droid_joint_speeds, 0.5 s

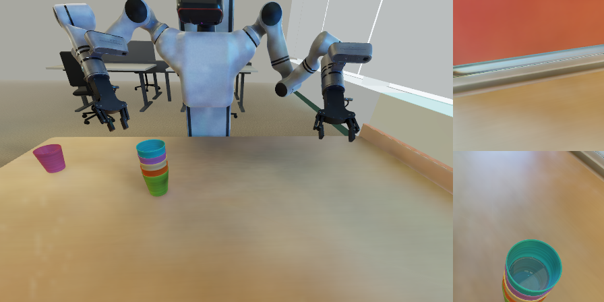R joints 6 84 -70 -125 -106 -95 149, 318 -244 213, 46 37 -81, 79 -58 18, 34. L joints -9 -114 46 116 130 89 -151, 421 327 228, 79 -21 -58, -26 -97 0, 64. Camera 857 25 424, -87 6 -48, 6 100 2

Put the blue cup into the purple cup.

[0.63, -0.21, -0.38, 0.01, 0.17, -0.41, 0.36, 0.46, 0.00, 0.00, 0.00, 0.00, 0.00, 0.00, 0.00, 0.00]
